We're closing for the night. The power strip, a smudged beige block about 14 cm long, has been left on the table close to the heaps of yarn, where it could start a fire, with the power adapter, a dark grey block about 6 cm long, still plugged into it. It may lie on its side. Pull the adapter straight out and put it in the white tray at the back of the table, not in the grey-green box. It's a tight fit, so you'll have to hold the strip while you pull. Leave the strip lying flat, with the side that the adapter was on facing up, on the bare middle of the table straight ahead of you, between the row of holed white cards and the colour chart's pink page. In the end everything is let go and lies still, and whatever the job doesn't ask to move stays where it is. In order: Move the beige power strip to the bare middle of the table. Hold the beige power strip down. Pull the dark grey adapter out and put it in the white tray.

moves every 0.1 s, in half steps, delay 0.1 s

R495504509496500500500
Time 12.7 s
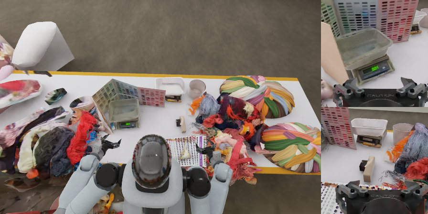C560 R583793353482558580597499523102e564760211 L424794362528558577594501466101e389722218

R490508515494502499500
R477516535488502497492e567504521
R467524548482502498492e717408518
R457526555479500496487
R453548547469502495491e794342622
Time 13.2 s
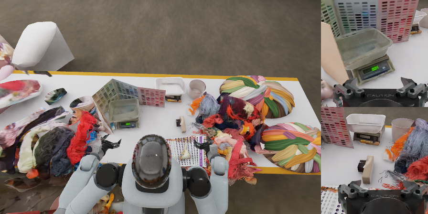C560 R579795362486564575598500518093e587753220 L424794362528558577594501466101e389722218

R452552543467502493494e740376666
R456554545465502492490e685410698
R461546552469502491491e624446704
R470532555477500492493
R470526557479502494490
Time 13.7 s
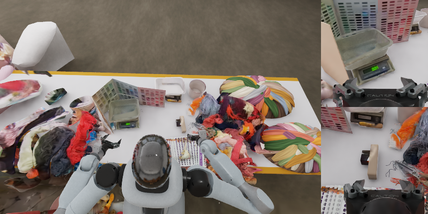C560 R568806374490582557599501515080e627734256 L424794362528558577594501466101e389722218

R472524559481502496492e520494651
R476520557483502494494e510490638
R489512545489502495500e502492596
R488508535492502497494
R489512527490502497494
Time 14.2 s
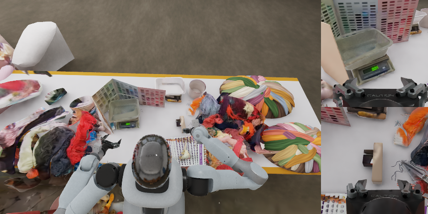C560 R563812383494589545599500512071e630734284 L424794362528558577594501466101e389722218

R485510528492502499495
R493506525494502499500
R492508517e496492539
R495506515496500498500
R493506511
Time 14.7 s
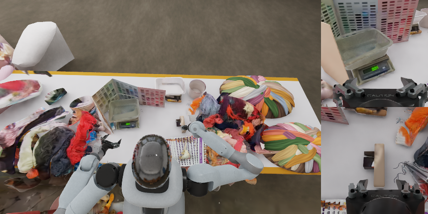C560 R560814388495592539599501511066e629733295 L424794362528558577594501466101e389722218

R493504511496500498500
R495506509e499482530
R495502513498502498500e499480530
R499502508
R498500504
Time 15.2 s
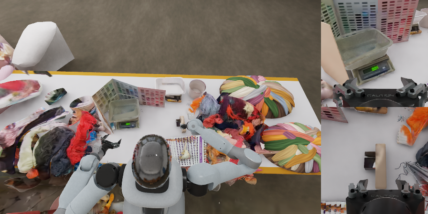C560 R559815390496593537599500510066e628732300 L424794362528558577594501466101e389722218

hold
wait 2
R498512504
R499522506
R497548512498498500500
R498562516e491502527
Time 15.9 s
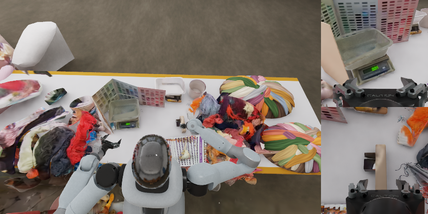C560 R558819393496593538599500511066e627733302 L424794362528558577594501466101e389722218

R501554510e493492527
R505540512
R499534514
R499534510
R501530508e496490521
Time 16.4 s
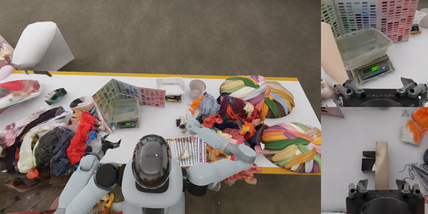C560 R558830396496593537599500511066e625734307 L424794362528558577594501466101e389722218

R501524506e496482523
R503516508
R501512506
R500512504
R498512504e498486516
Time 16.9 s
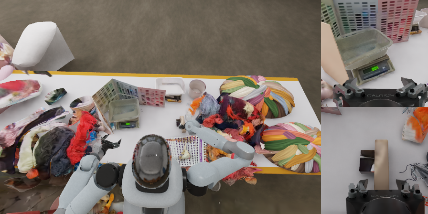C560 R558834397496593537599500511066e624732310 L424794362528558577594501466101e389722218

R498514502e498482520
R501510506
R500506504500500500460
R500502502500500500460
R500500500500500500460
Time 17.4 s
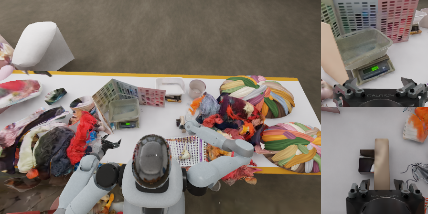C560 R558836397496593536599500511035e623731313 L424794362528558577594501466101e389722218

R498500500500500500479
R500500500500500500483
R500500500500500500483
R500500500500500500483
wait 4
R496490500 L506502503
R492480501 L513504505
R480464504501502506490 L529508511498504500500
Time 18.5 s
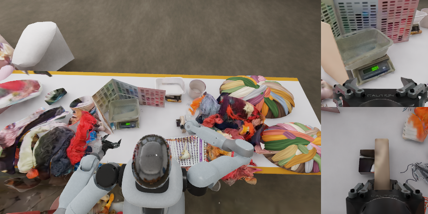C560 R558835397497593536599500511034e623730313 L425794362527558577594501466101e387724220

R471454511503506512490 L542510518496506502500
R461456514508512519490e506482497 L555512522496508502500
R451464513509516525490e506488495 L563514524496508500500
R447476510509516527490 L565516525496508500500
R445484512509518531490 L565516525496508500500
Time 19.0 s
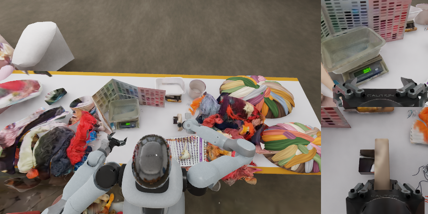C560 R546827400484590542598517500034e624729312 L437798368530561573592501461101e380730232

R445490508507520533490 L563518524496508502494e454520581
R445490510509520531490 L563518524496508502494e453514591
R443490510509520531490 L563520522496508502494
R441490508507520533490 L559522522496508502500
R439494508509518533490e490544481 L559522522494508501500e481530588
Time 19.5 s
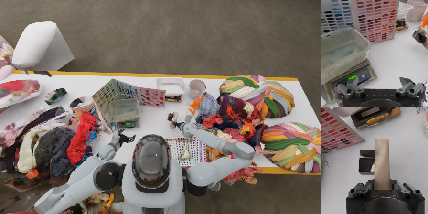C560 R532825402468579552588545485034e623735309 L453802375534563570589501455095e372739252

R441498510509518533490e486550481 L559522524494508501500e485530590
R438504506507520533490 L557524522494508505500
R443506510507520533490 L557524522494506503500
R441506510509520533490 L559520524496506500495e521554564
R445508510509520531490 L557522526496506502495e517544571
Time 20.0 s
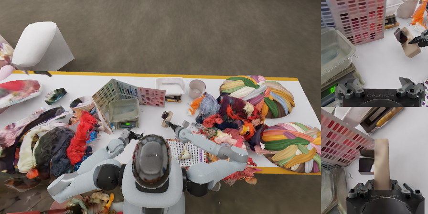C560 R517825405458563565567570476034e618747306 L469806381537566565587500450094e374752270

R443510508507518531490 L557524522496508502495
R445510510507520531490e458570478 L561522524496506500500
R457516511507516525490e457564476 L555522522494506503500
R466520506504512518490 L544518520496506502500e506504578
R481518508503510512490 L532516515
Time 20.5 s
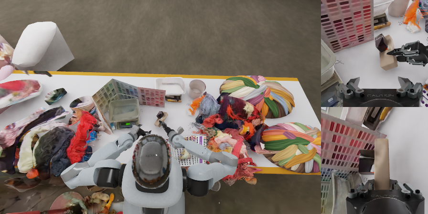C560 R505830407455549575545585472034e610760303 L483811387540569560583500445090e379761286

R487506507503504508490 L517514506
R492508505502502504490 L517510506496502500500e498490538
R493510507 L515508510e493482549
R488510505502502504490 L511508511
R492508505 L512510503498502502500
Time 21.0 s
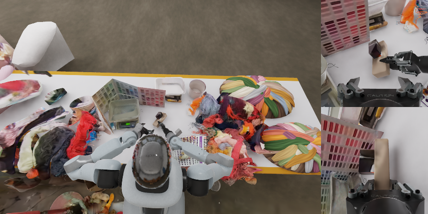C560 R502833408455546576541587472034e606765302 L487813389540570559583500444090e380760296

R494506505 L513506505e497488530
R496502504 L509504507e492478535
R496502502 L504506504
R496506502 L506508503498502500500
R494506503 L509506505e497484528
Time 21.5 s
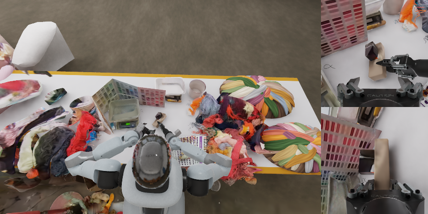C560 R502836408455546577541587472034e604766302 L490814390541571558582500443090e379758302

R494502503 L504504504e491476533
L496504502
L498504500
hold
hold
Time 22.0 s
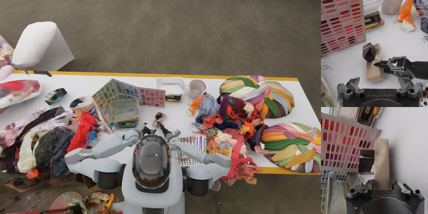C560 R501836408455545577540587472034e603767302 L491814391541571557582500442090e379756306

hold
R500500498500500502514
hold
R502498498
R504496496500500500496
R507494493
